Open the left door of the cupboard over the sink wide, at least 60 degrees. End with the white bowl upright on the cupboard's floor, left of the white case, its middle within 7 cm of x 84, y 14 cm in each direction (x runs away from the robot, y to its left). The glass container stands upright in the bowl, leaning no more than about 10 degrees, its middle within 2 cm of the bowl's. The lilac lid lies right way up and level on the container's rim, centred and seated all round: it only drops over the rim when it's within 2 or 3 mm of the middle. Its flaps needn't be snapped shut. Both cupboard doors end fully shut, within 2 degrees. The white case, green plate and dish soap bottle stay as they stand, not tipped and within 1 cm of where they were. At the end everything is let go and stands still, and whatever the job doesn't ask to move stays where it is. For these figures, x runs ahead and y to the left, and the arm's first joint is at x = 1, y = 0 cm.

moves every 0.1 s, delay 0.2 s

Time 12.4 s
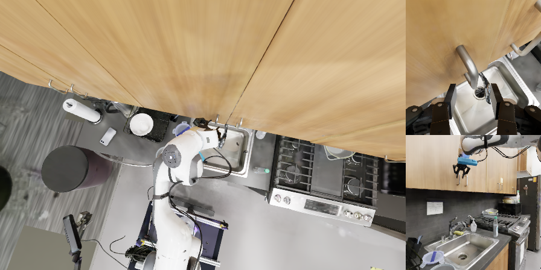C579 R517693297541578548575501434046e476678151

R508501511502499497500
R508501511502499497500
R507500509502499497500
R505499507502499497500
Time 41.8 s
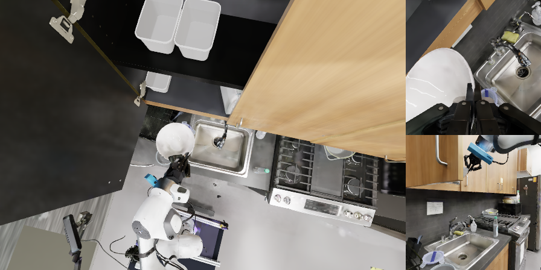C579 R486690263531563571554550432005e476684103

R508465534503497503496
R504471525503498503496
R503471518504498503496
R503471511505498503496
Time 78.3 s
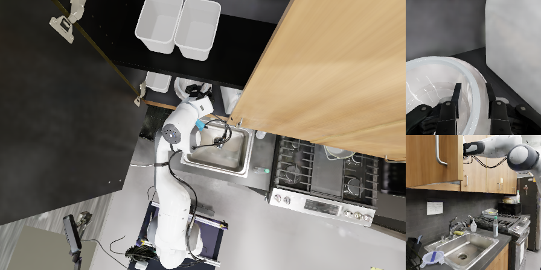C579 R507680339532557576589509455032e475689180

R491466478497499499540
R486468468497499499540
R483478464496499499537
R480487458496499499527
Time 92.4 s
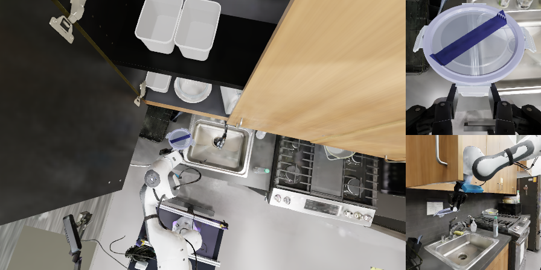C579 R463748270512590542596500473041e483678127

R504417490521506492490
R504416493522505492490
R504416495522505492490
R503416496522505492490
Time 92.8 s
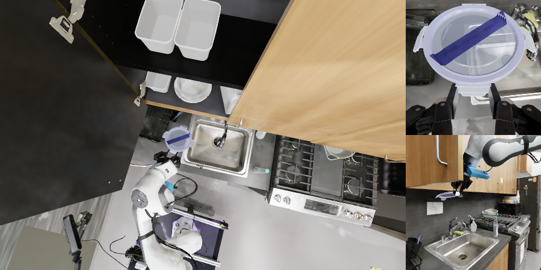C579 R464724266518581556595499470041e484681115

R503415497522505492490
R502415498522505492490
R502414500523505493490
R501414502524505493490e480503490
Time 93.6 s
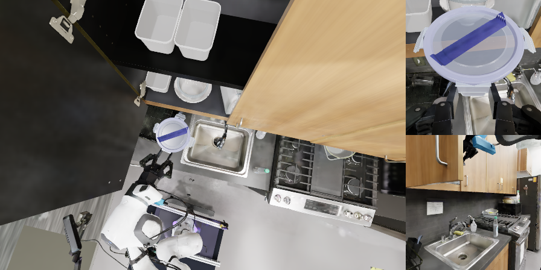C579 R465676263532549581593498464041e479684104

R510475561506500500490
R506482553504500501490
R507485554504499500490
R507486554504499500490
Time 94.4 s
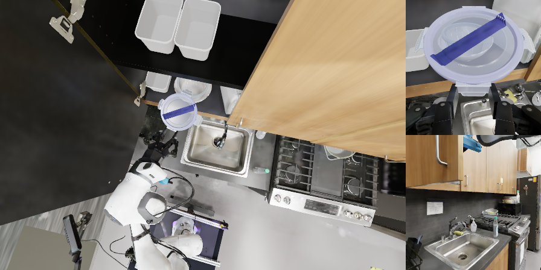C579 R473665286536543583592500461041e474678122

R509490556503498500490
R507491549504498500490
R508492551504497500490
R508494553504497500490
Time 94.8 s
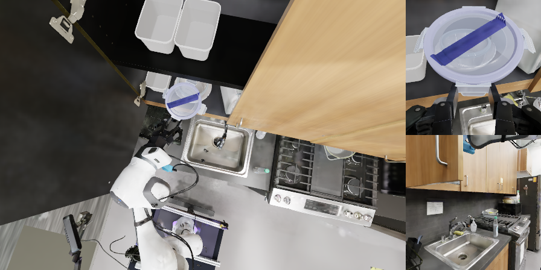C579 R476665295536543582592499460041e474677132

R510494554504497500490
R508494548504497500490
R506494546504497500490
R504493541504497500490
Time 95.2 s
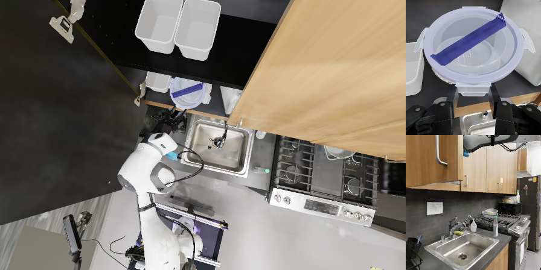C579 R480666308536543582592499460041e474677144

R503492537504497500490
R502492533504497500490
R501492530504498500490
R499493526504498500490
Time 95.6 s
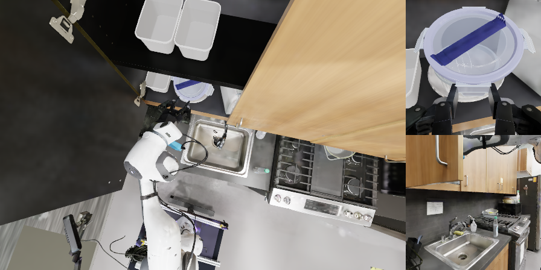C579 R483667317536543583592499460041e473678153

R498493524504497500490
R498494522504497500490
R499493520504497500490
R499493520504498499490
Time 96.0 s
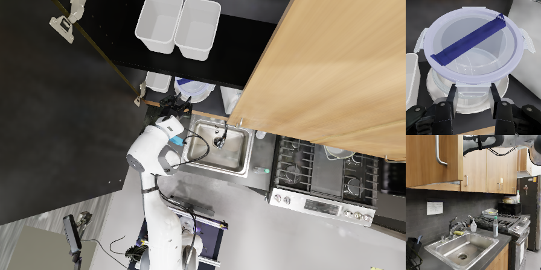C579 R484667322536543583592499460041e473679157

R498493518504498499490
R497494515504497500490
R496494513504497500490
R496494511504497500490
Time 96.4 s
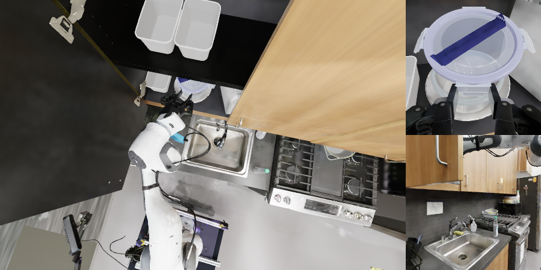C579 R485667325536543583592499460041e473680160

R496493510504498499490
R495493510504498499490
R496495509503498500490
R498497506
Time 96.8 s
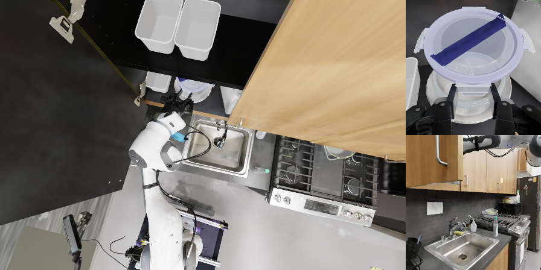C579 R485666326535542583592500461041e473680161

R499498503
hold
hold
hold
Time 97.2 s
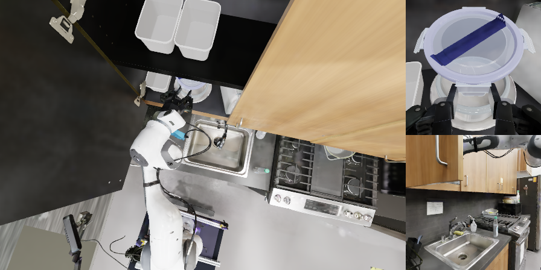C579 R484665328534540585593500462041e473681163

hold
R499501499
R499502499
R499502499
R499502499
R499502499
R499502499
R499503498496500502490
R499505497492500504490
R499506497488500505490
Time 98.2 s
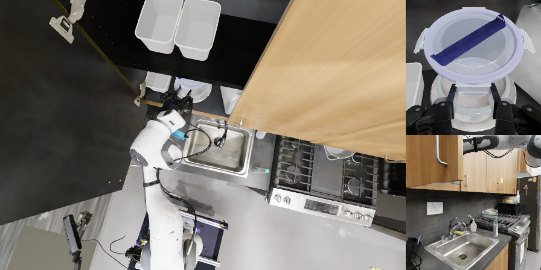C579 R484665328534540585593501463041e473681163

R498504497487500505490
R497503499487500505490
R497503501487500505490
R497503502487500506490
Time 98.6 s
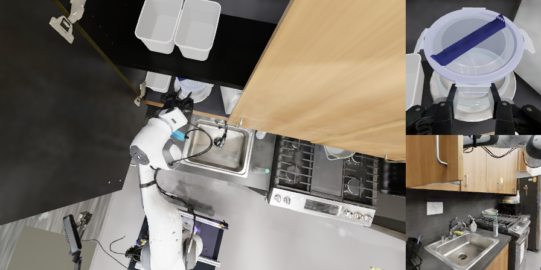C579 R484667326531550581593502463041e473682165

R498503503487500506490
R498503503487500506490
R499502504487500506490
R500505504488500505490
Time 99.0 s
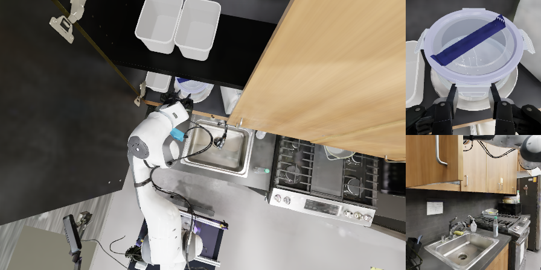C579 R483669325527562573593503463041e472684171

R501507505490500505490
R502511505493500503490
R503512504495500503490
R504512501496500502490
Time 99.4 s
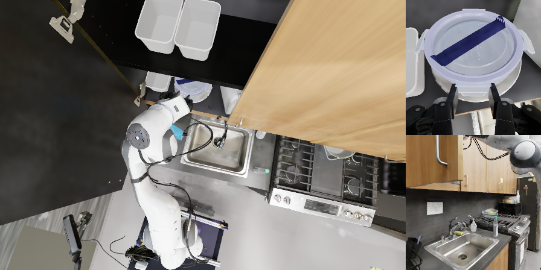C579 R482670324524571566593503463041e472689179

R504510497
R504508496
R503509495
R503510495
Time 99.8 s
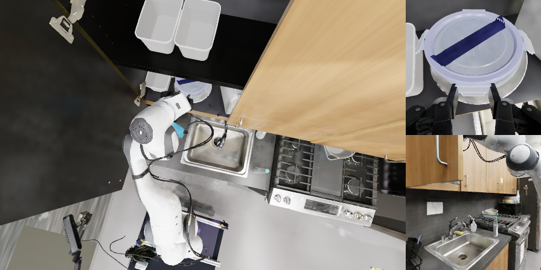C579 R482674326522574564593504463041e472691183

R503512495
R502511495
R502508494
R502506493
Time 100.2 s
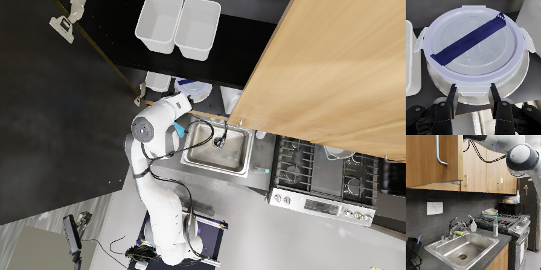C579 R482676326523575563593503463041e472691183

R501505493
R501505493
R501505493
R501505493
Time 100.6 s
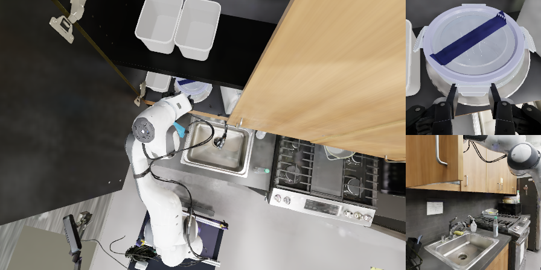C579 R482677327522574563593503463041e472690182

R501505493
R501505495
R501503497
hold
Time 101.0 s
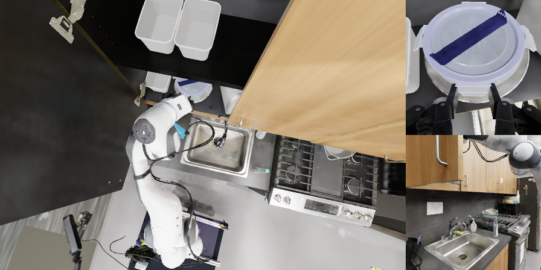C579 R483678325522575562593503463041e472689180

hold
R501498501
R501498501
R501498501
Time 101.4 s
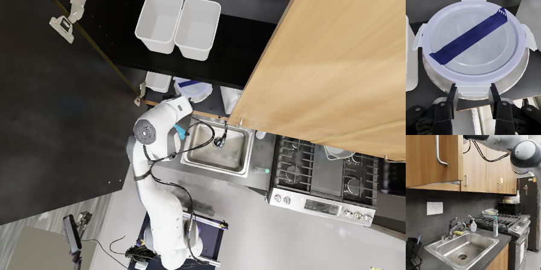C579 R483679325522575562593504463041e472688179

R501498501
R501498501
R501498501
R501498501
R501498501
R501498501501501499521
R501498501501501499521
R500499501500500499521
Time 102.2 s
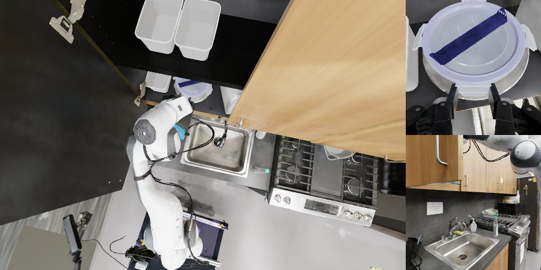C579 R483678325522575562593504463041e472688179

R499501501500500500514
R499501501
R499502501
R499502501
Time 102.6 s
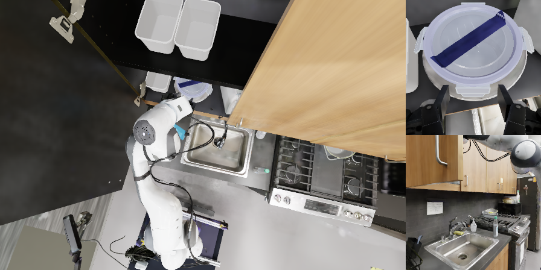C579 R483678325522575563593504462062e472688179

R499502501
R500502501
R500502501
R500502501
R500502501
R494498488501500499500
R488494474
R483491460502501498500
R486491460
R486492453502501498500
R486494450502501498500
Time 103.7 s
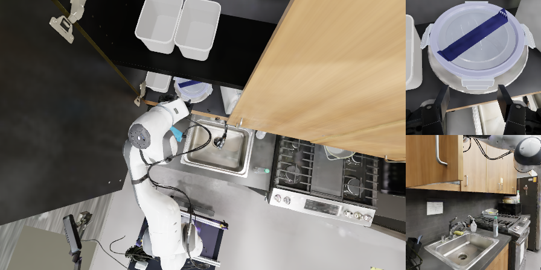C579 R481677323523574563593504462062e472686175

R485495447503501498500
R488498455
R487500453502500498460
R487502452502501498460
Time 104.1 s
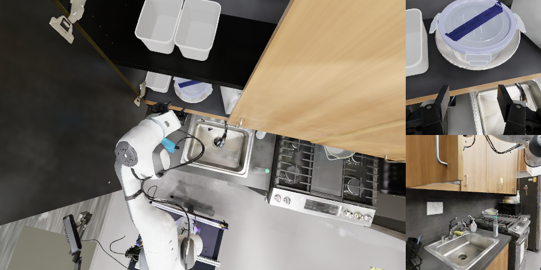C579 R475672310525572565592503461062e471681161

R484503449503501497460
R487503458502501498460
R486505456503501498462
R486506455503501498472
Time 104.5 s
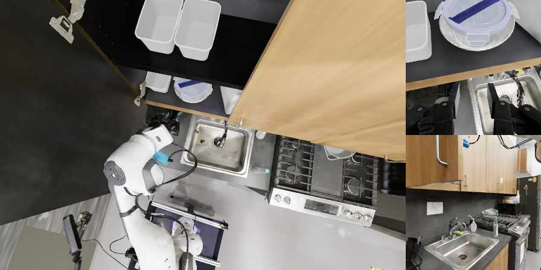C579 R471671301526570566592502461038e472678150

R484507451503501498482
R488506459503501498493
R488506457503501498500
R487506456504501498500
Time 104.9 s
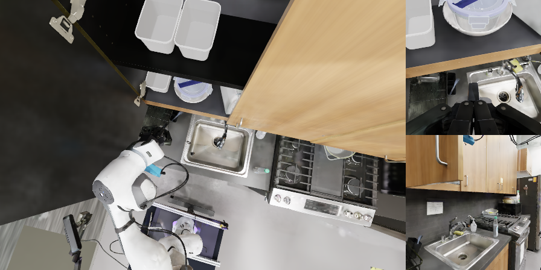C579 R464671288528568568592501461000e472677138

R485506453504501498500
R488505461503501498500
R488505459503501498500
R488505457503501498500
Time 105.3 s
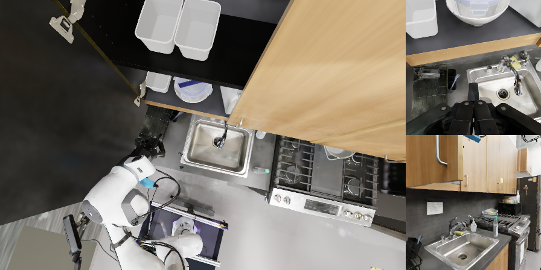C579 R459672279529566569592501460000e472677128

R486506453503501498500
R490506460503501498500
R490505458502503498500
R490506456501504498500
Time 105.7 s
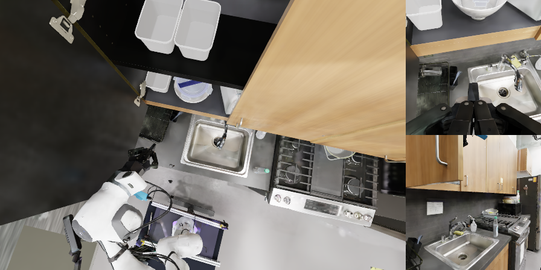C579 R453672267530563572592501461000e473679118

R487505452500505499500
R490505460500504499500
R490503458500504499500e495511472
R490504457499505499500e494512472
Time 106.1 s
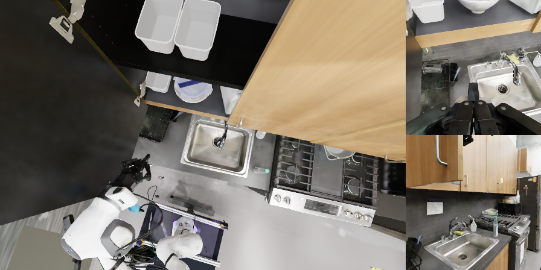C579 R447673256532561572591501459000e473682109

R487504453499505500500
R491504461499505500500
R490504460499505501500
R489505459498505501500
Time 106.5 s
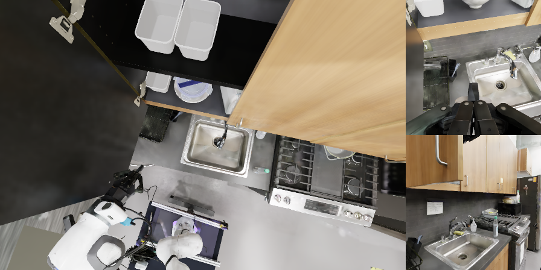C579 R442672245534560572590500457000e472684103

R485505455498505501500
R489505462498504501500
R488504461498505501500
R487503459498505502500
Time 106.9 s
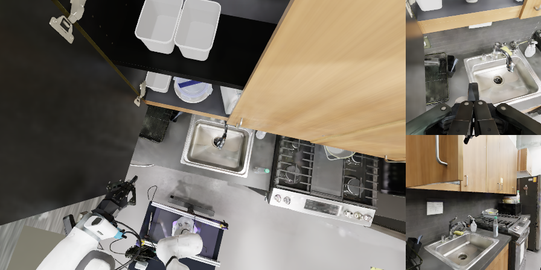C579 R437673235537560571589500454000e472687098

R484503455498505502500
R487501463498504502500
R485500462498504501500
R482500462498505501500
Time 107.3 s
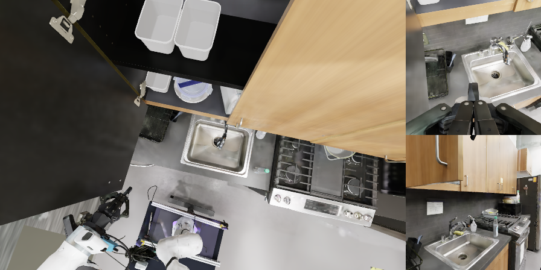C579 R432673226539560570587500451000e471689094

R478500458498505502500
R482500466498504502500
R477499471498505502500e479504497
R471499476498505502500e473501503
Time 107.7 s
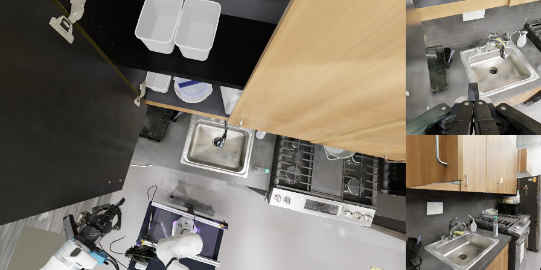C579 R425674214541559569586500449000e469691091

R463499478498506501500
R471499485497506501500
R467498494497505501500
R463498502496505502500
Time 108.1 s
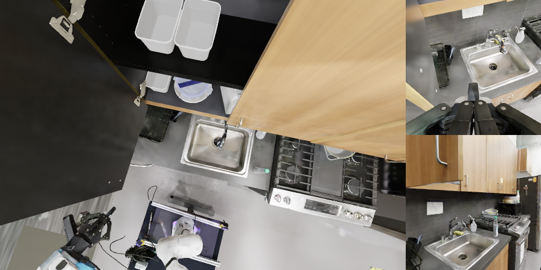C579 R417674206544559568584501446000e465692090

R456498507496505503500
R464498507496504503500
R463497509496504503500
R461497510495504503500
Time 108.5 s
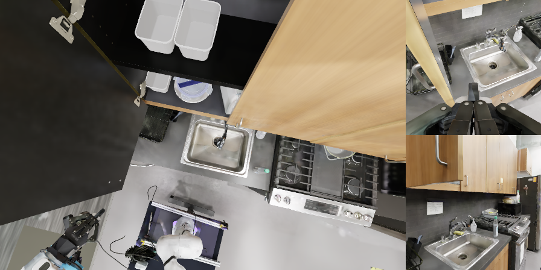C579 R408674205547557567582500443000e458691094

R455496510496504503500
R464496509496504503500
R476495521496504503500
R487493530496504503500
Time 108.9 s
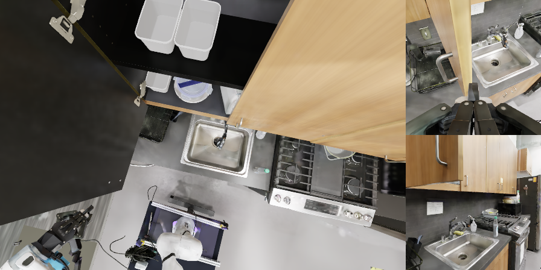C579 R396675207549558565580500440000e449689102

R492493534497503503500
R502494533497502503500
R509494528497501502500
R511493522e500496513
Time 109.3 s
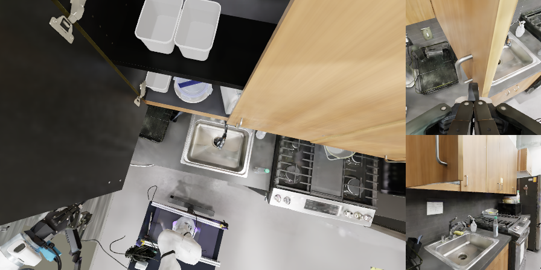C579 R389675216550559563578500437000e441688112

R509493519e501497509
R508493516
R507494514
R507494512
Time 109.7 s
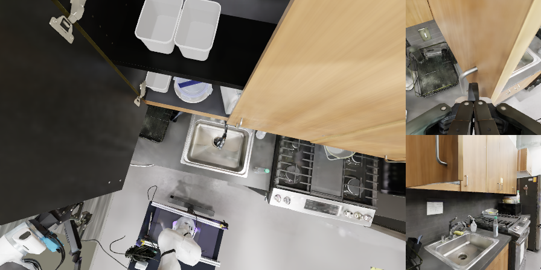C579 R392675223551561561577501436000e441686116

R507495512
R508496513
R509496514
R508497512
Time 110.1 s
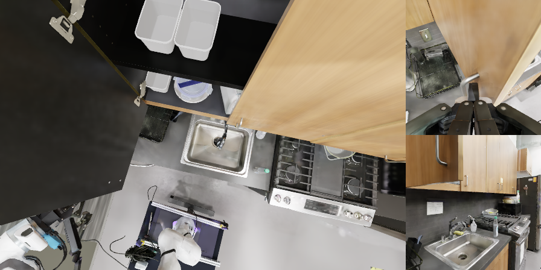C579 R393674225550562561577501436000e441686117

R507497509
R505496507
R504496505
R503496505
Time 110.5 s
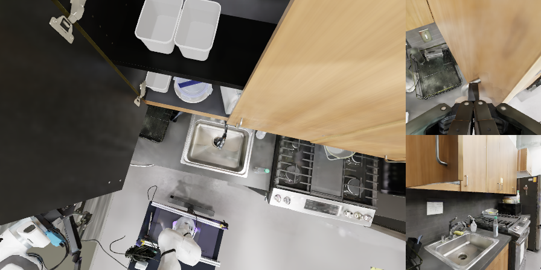C579 R394675227550562561577501436000e441686118

R503496505
R503496504
R503497503
R502498501
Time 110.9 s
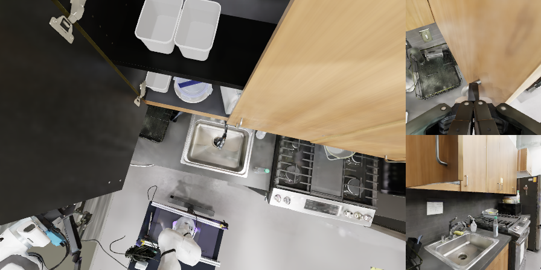C579 R394674228550562561577500437000e441686118

hold
hold
hold
R506500497
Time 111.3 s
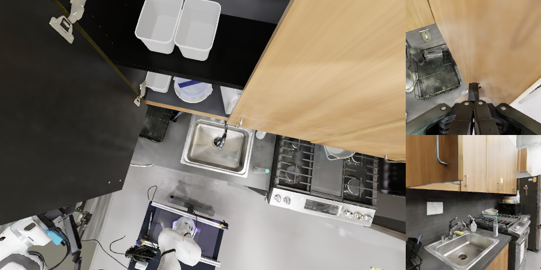C579 R395674228550562561578500437000e442686118

R512500496
R520500494
R525502492
R535503491
R543504491
R536506492
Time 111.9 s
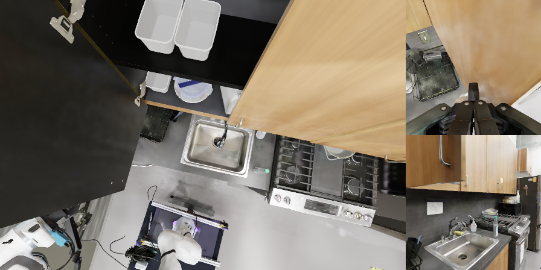C579 R400672228549562561578500437000e444685115

R539507492
R541509493
R546510493
R535510493
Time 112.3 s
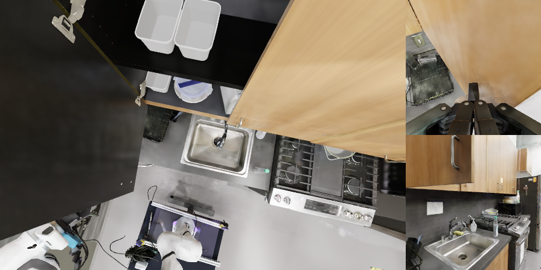C579 R410671227550561561578500437000e449685110

R538510494
R539511495
R544511496
R534511496
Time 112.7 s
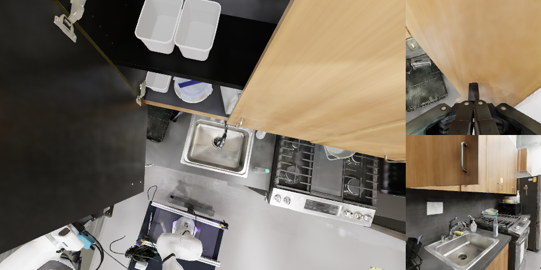C579 R422671227550561561577500437000e454687103

R536511497
R538511500
R542511502
R533511502
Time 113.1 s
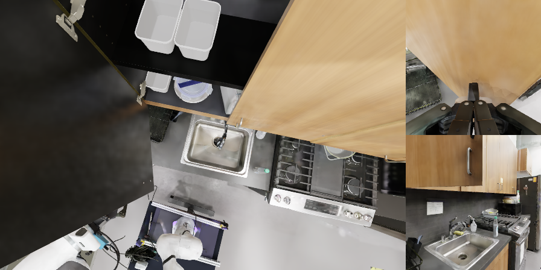C579 R436671227550561561577500437000e457689098

R535511504
R537511506
R542510508
R532510506
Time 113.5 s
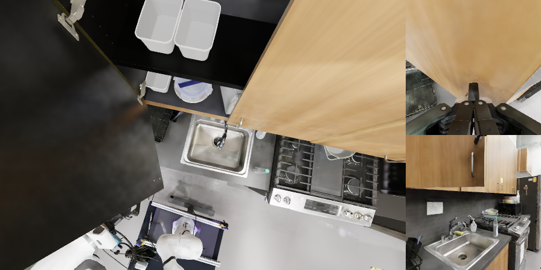C579 R447671228550561561577500437000e460690094

R534510509
R534510511
R539510515e505501497
R529510512e504501498
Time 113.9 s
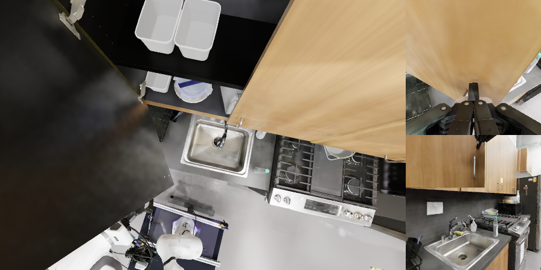C579 R459671231550561561577500436000e462691093

R531510514
R533509517
R539508521
R530508518
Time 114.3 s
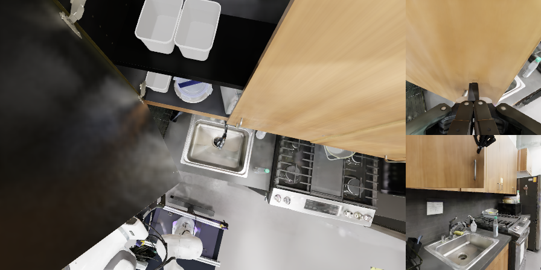C579 R469671235549561562578501437000e464690093

R532509522
R532509526499499500500
R535509530
R527509525
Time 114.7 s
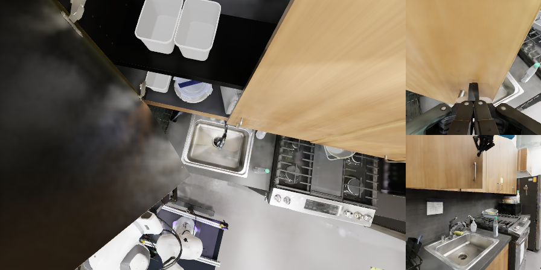C579 R478671238550561562578501437000e465690094

R528509528498497500500
R528508531498495500500
R531508535499493500500
R523508529499495500500
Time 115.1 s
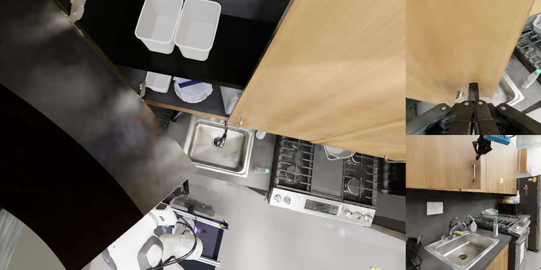C579 R489672246548561563579501439000e467687098

R523509533498494501500
R521508536498493501500
R523507541498491501500
R515507535498492501500
